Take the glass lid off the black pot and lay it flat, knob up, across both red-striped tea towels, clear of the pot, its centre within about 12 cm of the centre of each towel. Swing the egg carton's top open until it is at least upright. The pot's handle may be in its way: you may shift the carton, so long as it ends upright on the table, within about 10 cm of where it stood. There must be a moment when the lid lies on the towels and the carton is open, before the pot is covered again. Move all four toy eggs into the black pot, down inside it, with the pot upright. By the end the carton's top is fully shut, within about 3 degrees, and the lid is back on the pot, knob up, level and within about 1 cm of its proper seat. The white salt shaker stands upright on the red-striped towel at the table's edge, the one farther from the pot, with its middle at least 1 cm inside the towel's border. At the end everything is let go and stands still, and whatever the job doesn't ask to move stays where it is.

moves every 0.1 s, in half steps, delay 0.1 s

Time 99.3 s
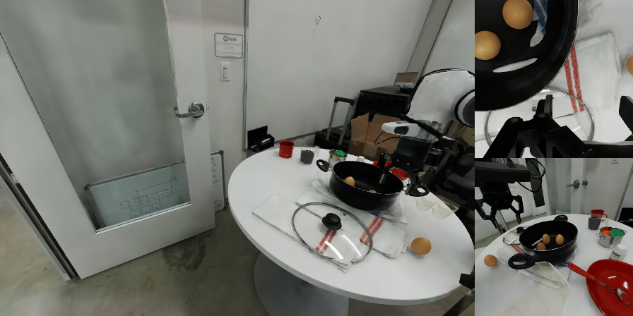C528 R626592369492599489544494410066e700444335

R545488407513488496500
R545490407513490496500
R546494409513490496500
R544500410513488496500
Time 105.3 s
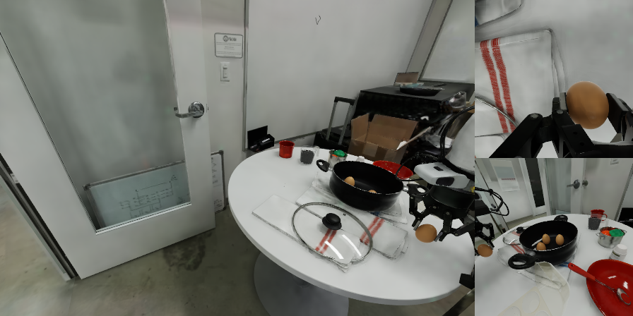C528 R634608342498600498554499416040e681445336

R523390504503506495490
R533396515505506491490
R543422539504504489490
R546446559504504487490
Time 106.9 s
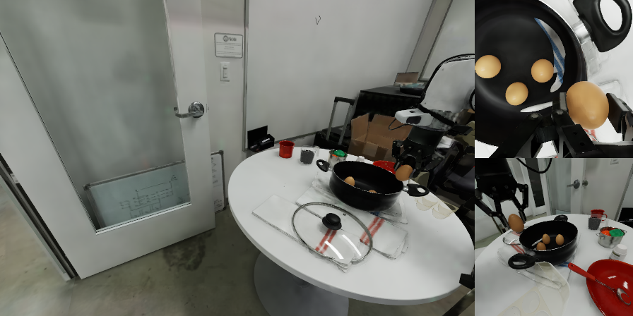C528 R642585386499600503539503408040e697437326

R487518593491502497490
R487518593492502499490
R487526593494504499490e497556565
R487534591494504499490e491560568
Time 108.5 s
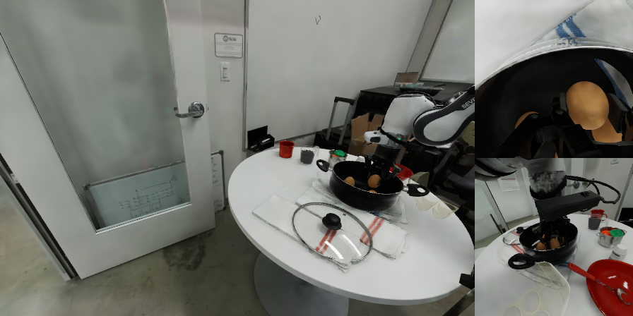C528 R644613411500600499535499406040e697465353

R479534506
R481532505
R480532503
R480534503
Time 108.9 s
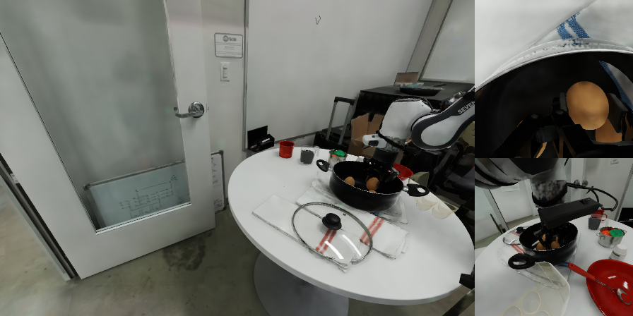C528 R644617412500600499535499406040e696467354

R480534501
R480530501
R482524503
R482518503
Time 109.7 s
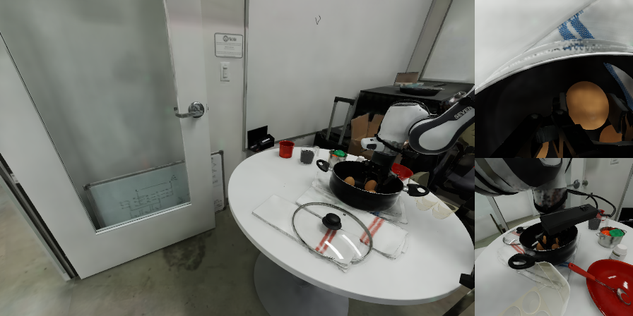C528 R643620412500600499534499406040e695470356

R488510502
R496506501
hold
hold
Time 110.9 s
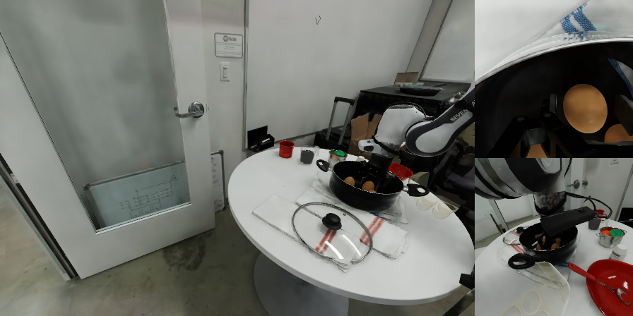C528 R642622412501600500534499406058e693471356

R498496498
R498498498
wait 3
R498468498
R500440498
R502412498
R513394492497500496500
R521386482492496491500
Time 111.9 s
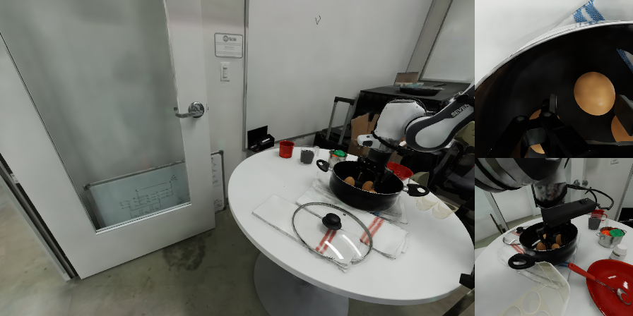C528 R639616415499600502534502406058e694468355

R524386476488494488500
R524388472488490486500
R523390470488488486500
R535396468486488486500
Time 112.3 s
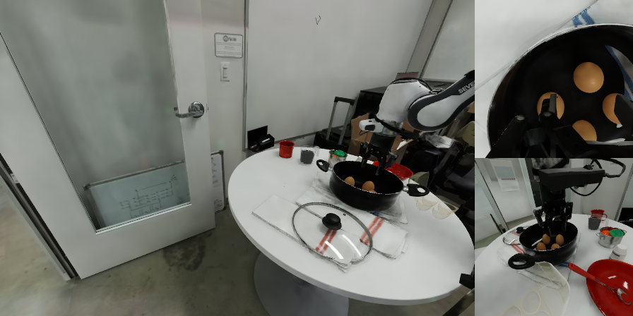C528 R639600416502600501535500406058e696459349

R549402465485488484500
R575424463486486486510
R593446460486486486510
R607468458484488488508
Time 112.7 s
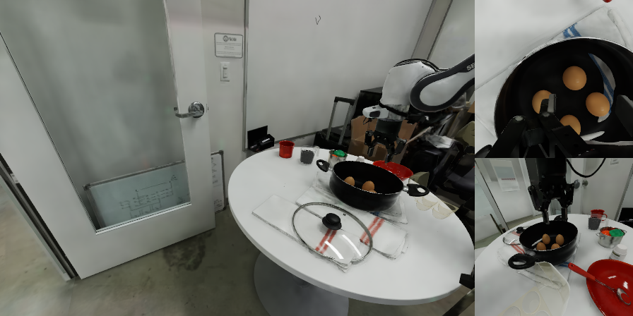C528 R644587415509600498539495408064e696452343

R610482455484488488500
R608488456484488490500e514466463
R606490456486488490500
R607488458486488488500
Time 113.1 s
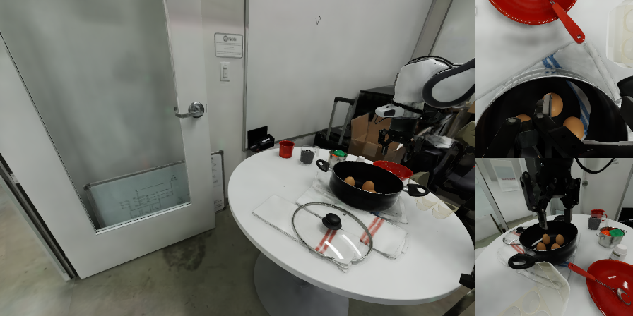C528 R659586413514599495542489410068e700448340

R607486458486490488500
R596500456486490490500
R587516453488490490500
R562514457490492491500
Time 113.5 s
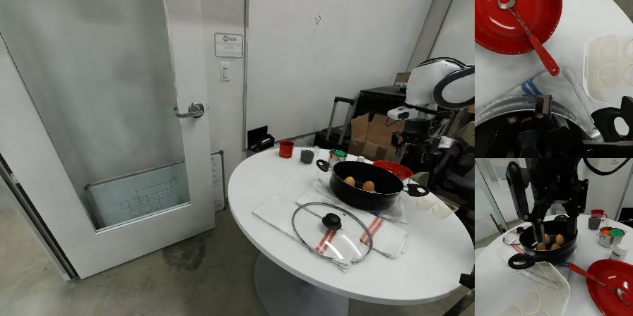C528 R672587411519598491544484412068e702446337

R540524463493492495500
R524530472493492497500
R517526479496494499500
R513532484
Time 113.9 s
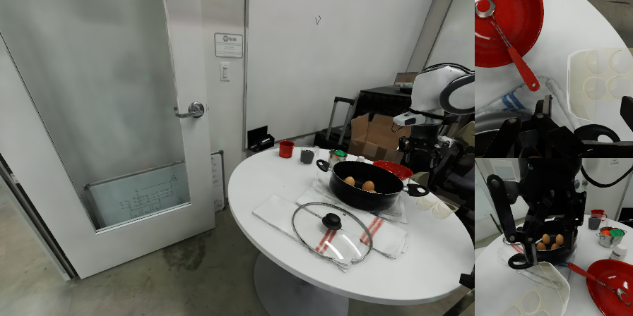C528 R678590407523597489545480413068e703447337

R510536486
R510536488
R506530489
R504526489
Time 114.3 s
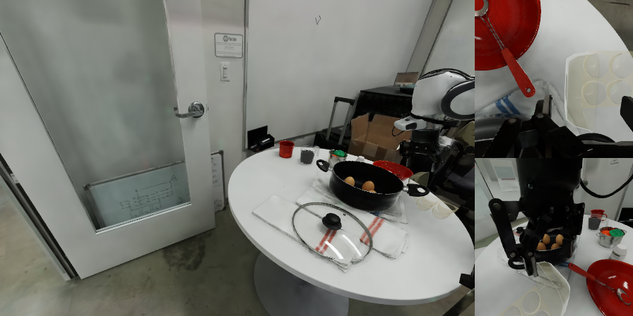C528 R680594406523597489547479414068e704448339

R505522491
R505522491
R505524493
R507526493
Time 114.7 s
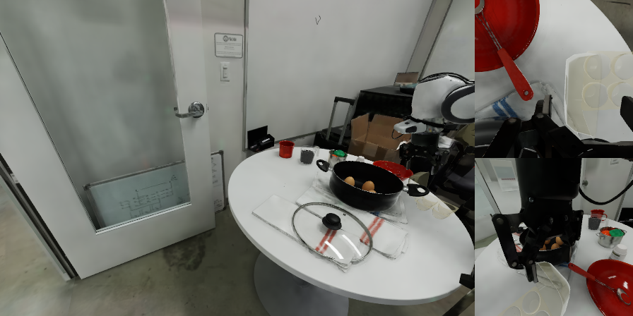C528 R680597405522597489547479414068e704450340

R505522493
R503516493
R501510496
R502508498
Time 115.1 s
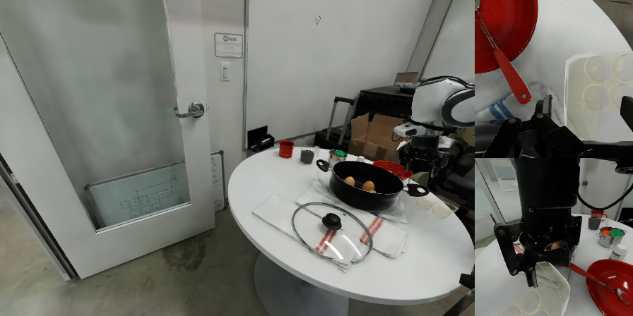C528 R681599405522597488547479414068e705451341

R502506498
R504506497
R502506498
R502504498
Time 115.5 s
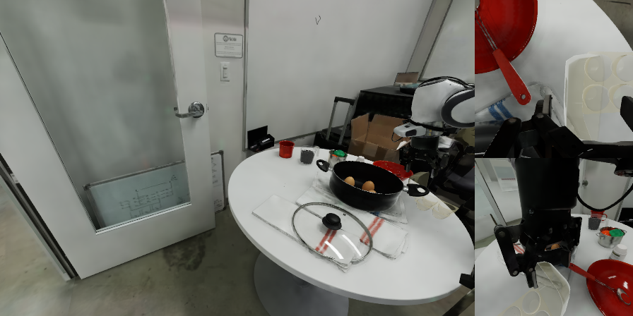C528 R681600405523597489547479414068e704451341

hold
hold
hold
hold
R500500500500500500460
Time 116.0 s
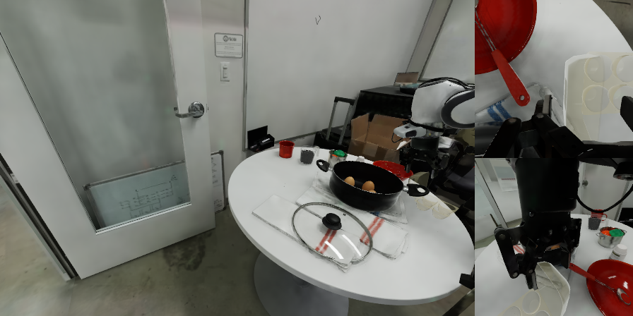C528 R681600404523597488547479414068e704451342

R500500500500500500460
R500500500500500500460
R500500500500500500460
R500500500500500500460
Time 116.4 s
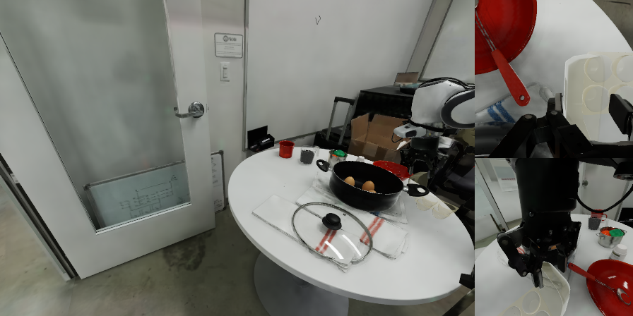C528 R681600404523597488547479414044e704451342

R500500500500500500460
R500500498500500500465
R500500498500500500465
R500500498500500500466
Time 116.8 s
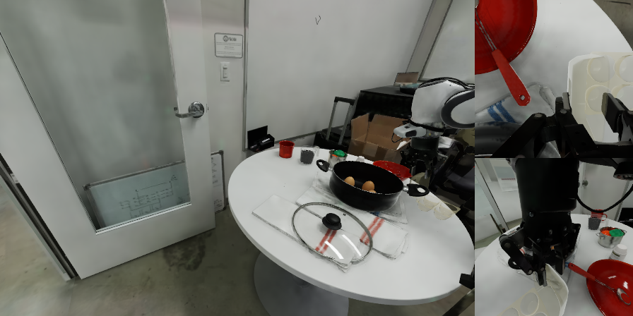C528 R681600404523597488547479414034e704451342

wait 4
R502490488509506507490
R504482477520512511490
R512478460529514515490
R519472446533514515490
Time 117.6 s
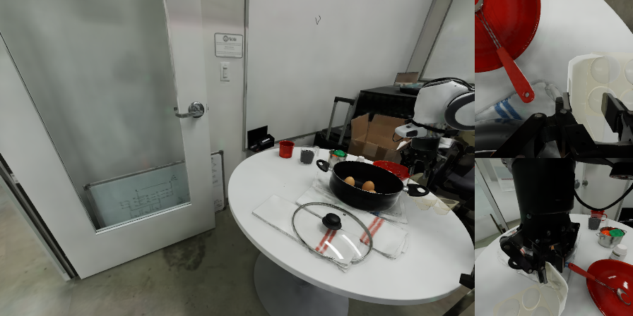C528 R679601404518598493545486412034e704450340

R524472437537514514490
R524472435539514514490
R517474446526510510490
R512478451524508510490
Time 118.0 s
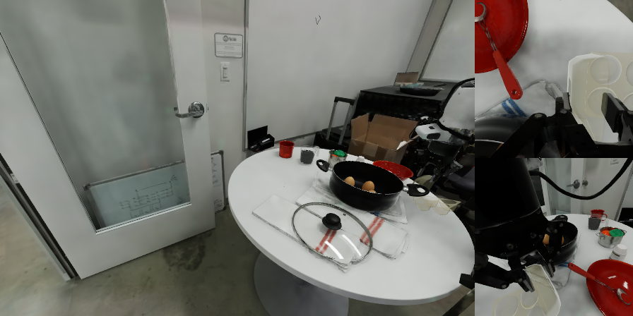C528 R682600398509599512540507408034e704444335

R507480466523506506490
R504484475519506505490
R503486479519506505490
R500488490515504504490
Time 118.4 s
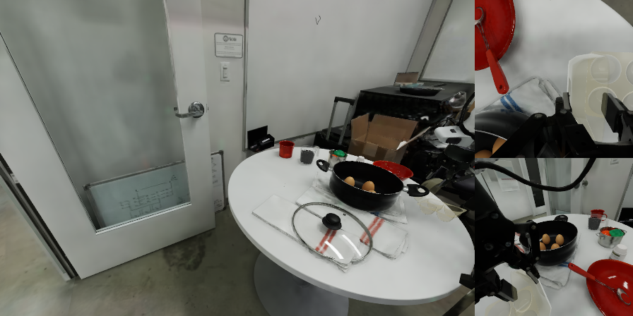C528 R683599392505597522537518409034e702442333

R503490495519504505490
R504492501521504507490
R507494503524504508490
R510496509526504508490
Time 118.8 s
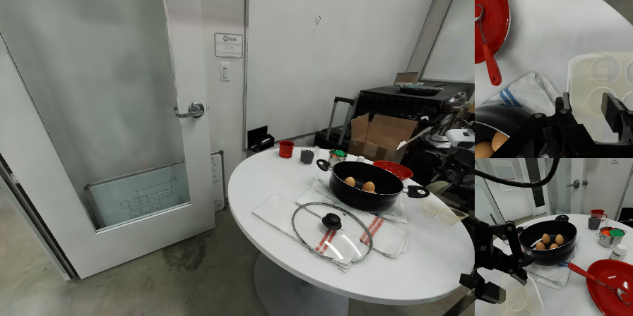C528 R683598387502596529536526410034e703442332

R510498512523504506490
R509500517519506503490
R507498519512506500490
R506498521510504498490
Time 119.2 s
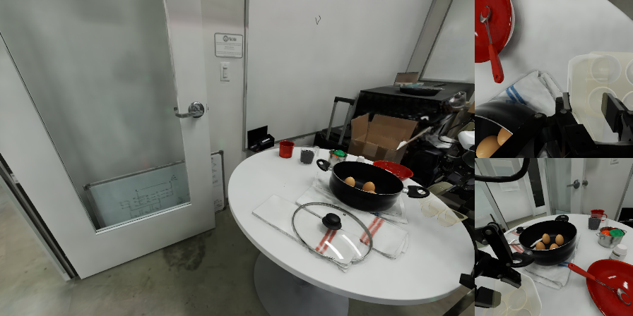C528 R684598386498593536534534412034e710442330

R504498522510502496490
R506498521510502496490
R508498521510502496490
R507498517506502497490
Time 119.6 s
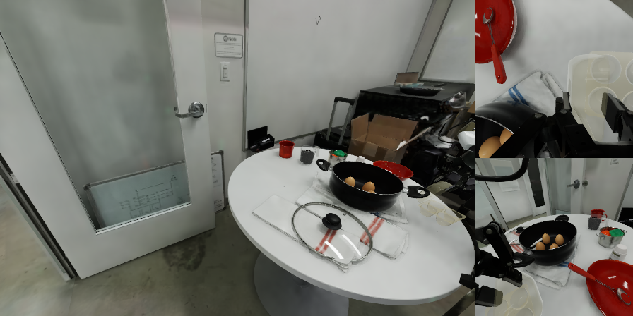C528 R684598387499593537533536413034e711442330

R506498511
R503500506
R501500504
hold
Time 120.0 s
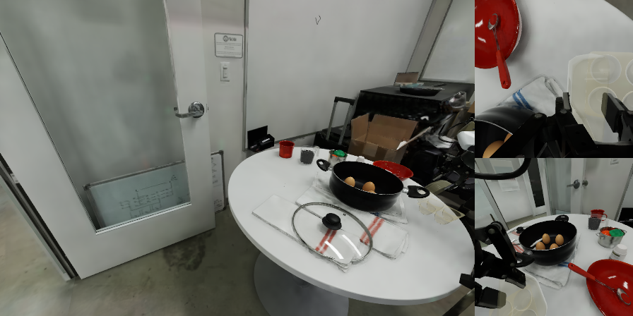C528 R684598388500592539533537413034e712442330

hold
hold
R500500500500500500522
R500500500500500500522
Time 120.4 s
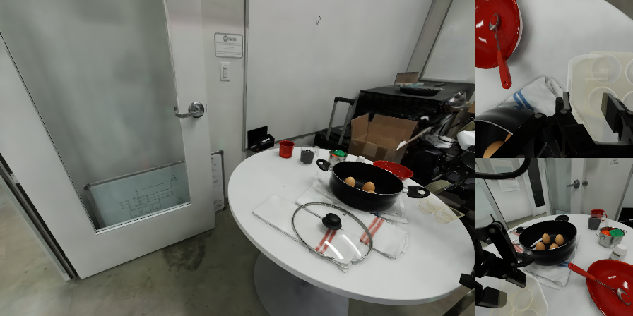C528 R684598388500592539533537413034e712442330

R500500500500500500522
R500500500500500500516
R500500500500500500508
hold
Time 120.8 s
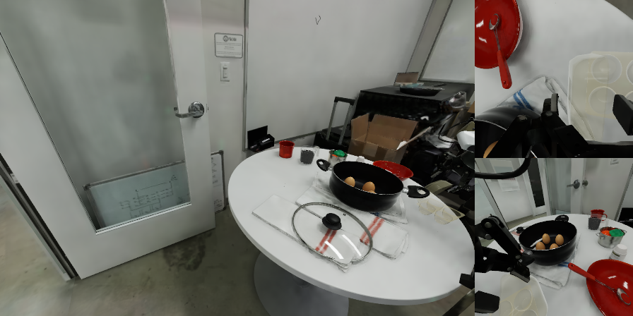C528 R684598388500592539533537413056e712442330

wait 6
R509504490496500499500
R517508479493500497500
R525512467489500496500
R530514461487500496500
R526512459485500496500
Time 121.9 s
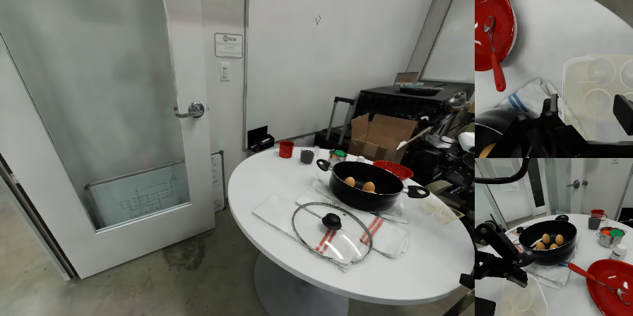C528 R687599387502593538533535412056e712442330

R518508461483498497500
R508502462483498497500
R502500463483496497500
R500498465485496496500
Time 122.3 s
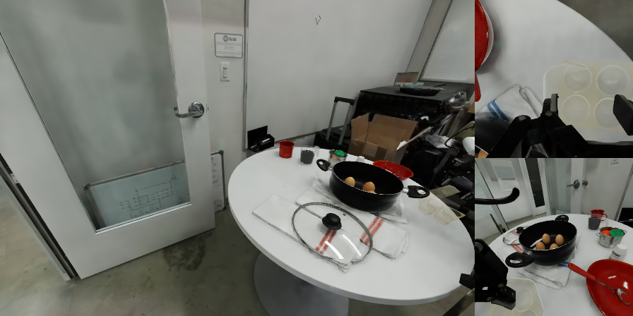C528 R691602381505595531533528410056e712443330

R503496467485498496500
R503494469485498496500
R503492471485498496500
R504492473488496498500
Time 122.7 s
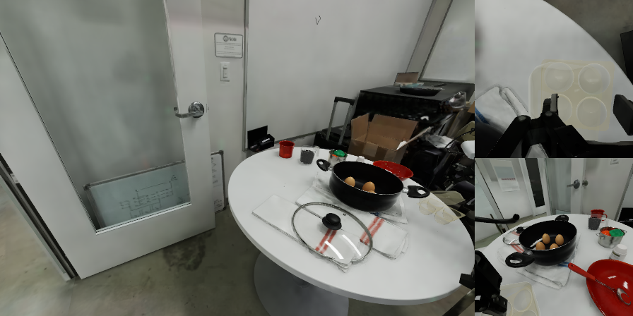C528 R692604377508597523534519408056e708443332

R502492473488496498500
R502492475488498498500
R500494476488498498500
R498496478488498498500
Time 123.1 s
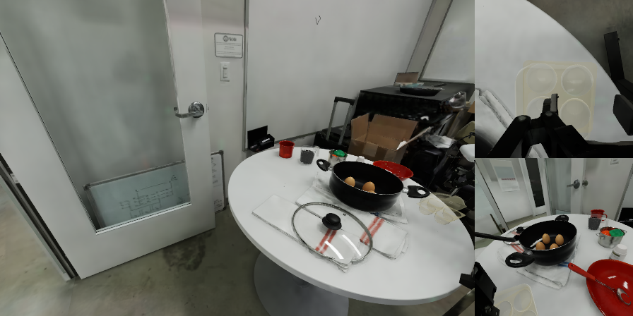C528 R694606373511598515534511407056e705443333

R497498480490498500500
R497502482490498500500
R497504482488498500500e470498503
R498508486488498500500e475502506
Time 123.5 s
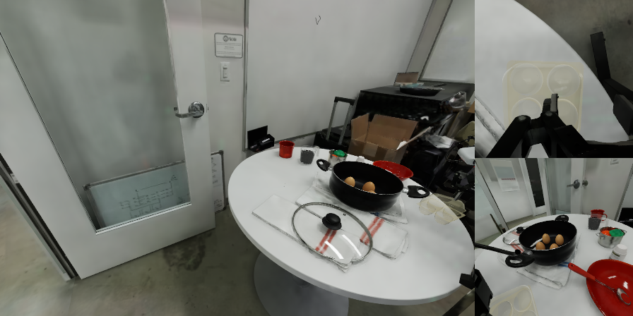C528 R695608369513599508534503406056e702443334

R494510489490498500500
R494510491492498499500
R499512492491498497500
R501508496493498497500
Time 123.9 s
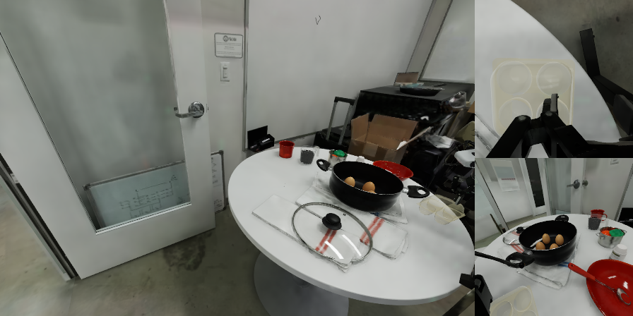C528 R695610367514599502534497406056e700444335

R498508498
R496506501
R496506501
R496506501
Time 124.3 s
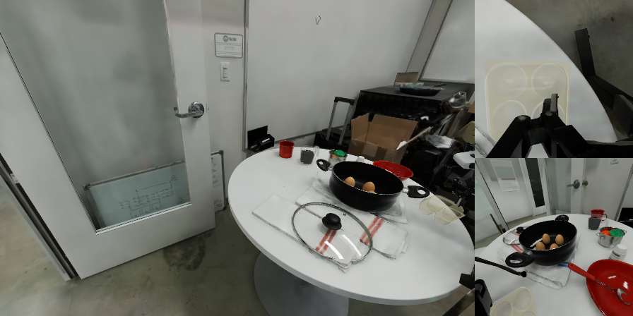C528 R696611366515599500534495406056e700445336

R496506501
R496506501
R496506501
R496506501
R496506501
R496506501
R496476501500496500500
R496446501
R494416501500494502500
R494392501502494502500
R482384499504492501500
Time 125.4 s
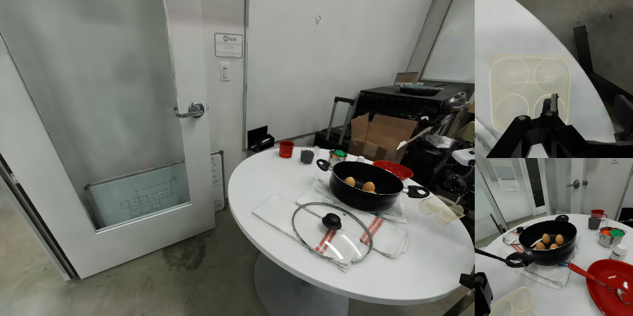C528 R694608367513599498536493407056e700442332

R470386493504492501500
R447412488504492499520
R433436487506492499520
R423458490506492499517
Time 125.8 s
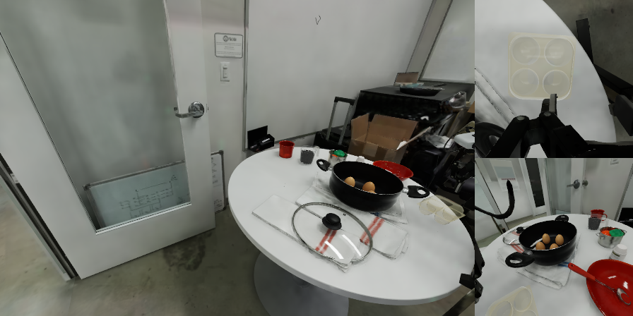C528 R686596367510599498539494408062e698433320

R418474493504494499509
R415480498504496499500
R409482503504498499500
R406484508504498499500
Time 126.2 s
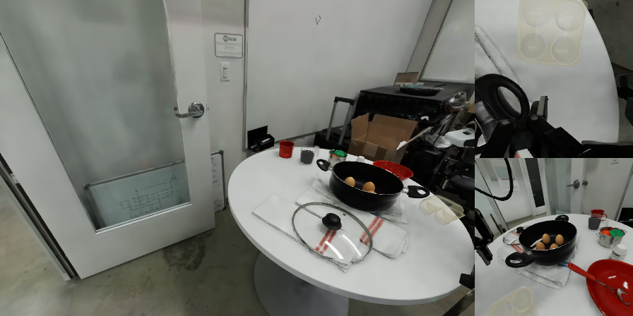C528 R673593364509600498544494410076e693432316

R403484512
R401486514504500501500
R399490513
R397494513503500504500
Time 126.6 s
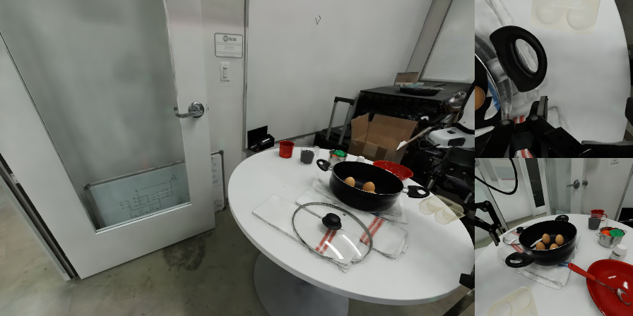C528 R660592363509600499547495412076e689432317

R397496513
R395496513503500504500
R392496512
R392496512500500502500
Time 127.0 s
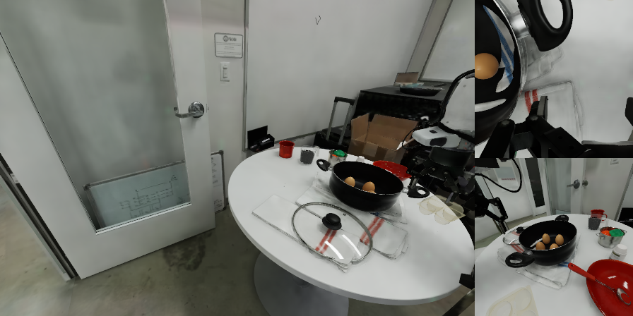C528 R645592363507600500549496413076e685433319

R392496512500500502500
R391496512
R391498512503502504500
R391498512501502504500
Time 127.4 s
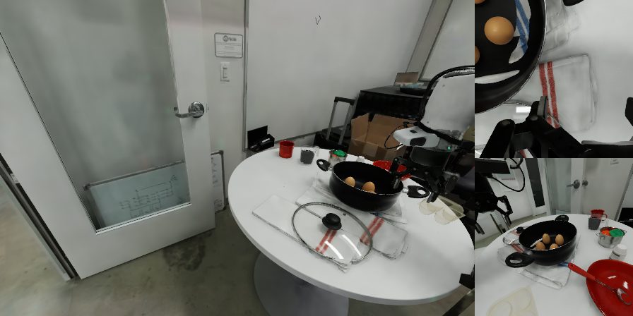C528 R631592362506600500551496414076e681435322

R390498510501500504500
R391498512
R391498512503502504500
R388498511503500504500
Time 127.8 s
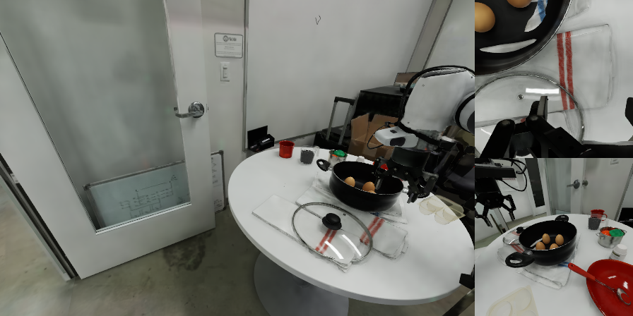C528 R616592362505600499553497415076e676439326

R388496511
R389498512503500504500
R389500512
R391510514501500504500
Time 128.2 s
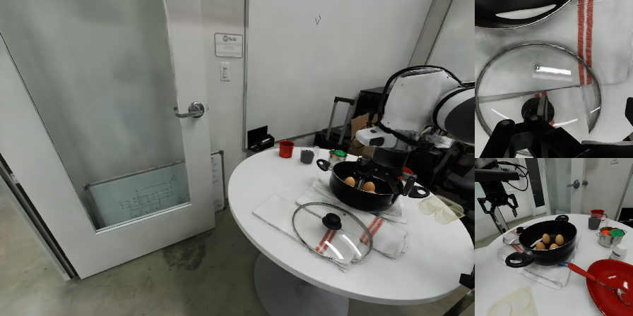C528 R601592361503600499555498417076e671443330

R393522514
R401540514503498504500e439558533
R407556515e433566534
R428572518
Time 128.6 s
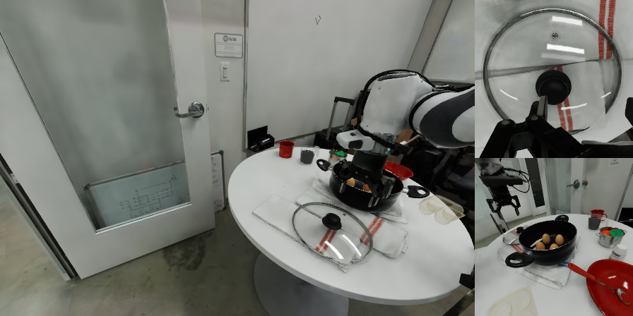C528 R587595360501600498557497418076e665449334

R443576522
R459564523507502503500
R468554526507502503500
R472544527507502505500
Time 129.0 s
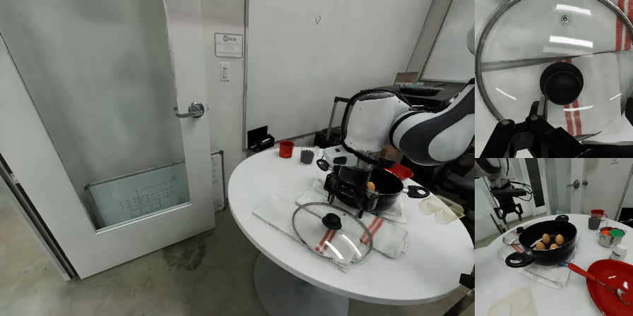C528 R582606359503600497558496418076e657458338

R474536527507502507500
R476528524509502507500
R475522522509502507500
R477516520509502507500
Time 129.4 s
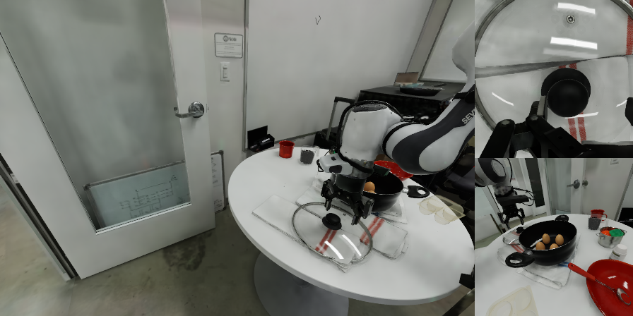C528 R582612360503600496558495419076e655462341

R475514520509502507500
R477514522509504507500
R477514522509504507500
R477510522509502507500
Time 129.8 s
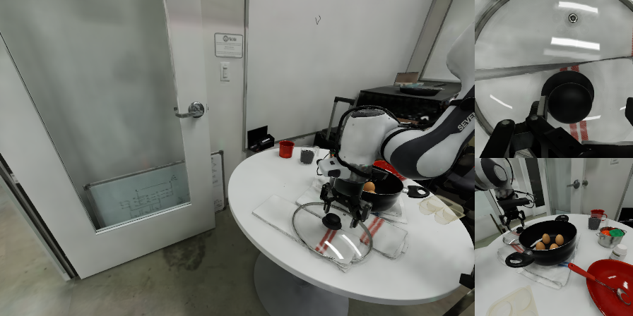C528 R582615360503600496558495419076e654465342

R477504520507502507500
R479500520507502505500
R479496520509502507500
R479494520509502505500
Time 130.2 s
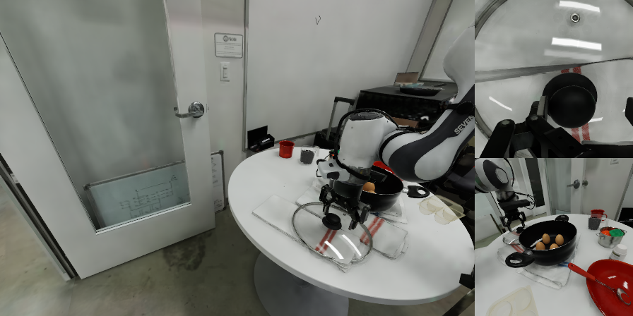C528 R581617360503600496558495418076e653466342

R481494519509502505500
R484494515507502505500
R489496510
R497498507
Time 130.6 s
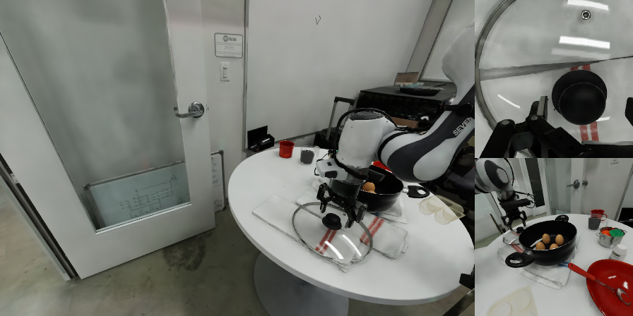C528 R579617362501600499557499418076e652466341

R501498504
hold
hold
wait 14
R502498498500500500460
